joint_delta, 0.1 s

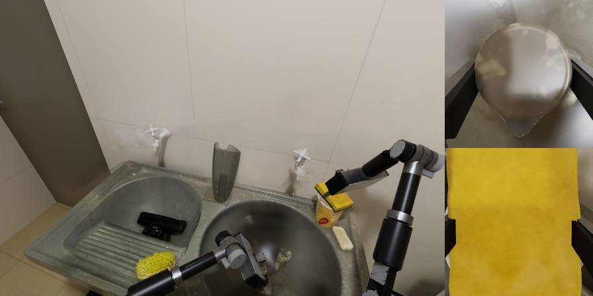R joints 137 -93 -66 -89 -7 112 -39, 677 -397 143, 39 11 -91, 29 -96 0, 61. L joints -112 -109 150 -62 -17 61 15, 539 -135 -121, 13 -46 -88, -96 -27 0, 49. Torso joints 549. Base. Camera 139 0 704, 83 0 -56, 0 -100 0

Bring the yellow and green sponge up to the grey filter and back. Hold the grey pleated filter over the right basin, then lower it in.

R498499500500500498500497 L500500500501500499500489 B500500500
